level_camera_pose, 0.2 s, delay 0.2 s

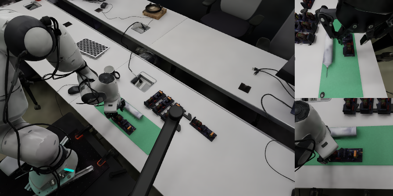R -188 894 495, -1 100 1, -69 0 -72, 71. Camera 977, 0 82 57, 100 0 0
R453724374499600501431500428071

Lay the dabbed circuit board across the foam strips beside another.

R454731374500600500431500427070
